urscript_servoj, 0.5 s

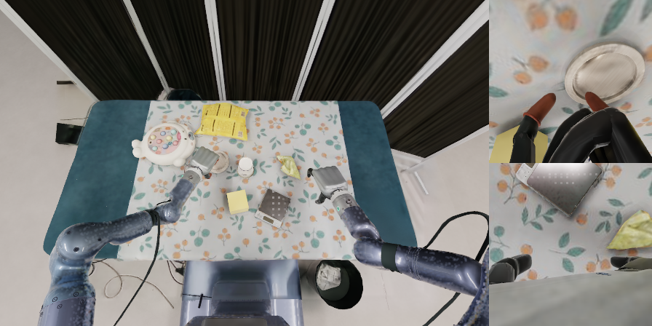R joints 56 -58 4 -111 -23 49 -43, 428 -258 128, -5 25 -97, 98 19 0, 84, tips -14 71 140, -22 145 144, -27 74 91, -40 77 73, -56 76 66. L joints -64 -95 -15 -64 30 34 52, 532 120 37, -2 -36 -93, 94 -33 10, 34, tips 24 83 131, 46 115 152, 35 73 86, 44 77 67, 58 79 57. Camera 218 -13 847, 39 0 -92, 1 -100 0
servoj([0.9710, -1.0146, 0.0662, -1.9317, -0.4022, 0.8573, -0.7501]) # right
rq_move(31) # right
set_thumb([-0.014, 0.071, 0.140]) # right
set_index([-0.022, 0.145, 0.144]) # right
set_middle([-0.027, 0.074, 0.091]) # right
set_ring([-0.040, 0.077, 0.073]) # right
set_little([-0.056, 0.076, 0.066]) # right
servoj([-1.1098, -1.6498, -0.2654, -1.1175, 0.5257, 0.5865, 0.9151]) # left
rq_move(170) # left
set_thumb([0.024, 0.083, 0.131]) # left
set_index([0.046, 0.115, 0.152]) # left
set_middle([0.035, 0.073, 0.086]) # left
set_ring([0.044, 0.077, 0.067]) # left
set_little([0.058, 0.079, 0.057]) # left

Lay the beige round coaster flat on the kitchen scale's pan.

rq_move(36) # right
set_thumb([-0.014, 0.071, 0.141]) # right
servoj([-1.0991, -1.6959, -0.2683, -1.0636, 0.5666, 0.5802, 0.8932]) # left
rq_move(177) # left
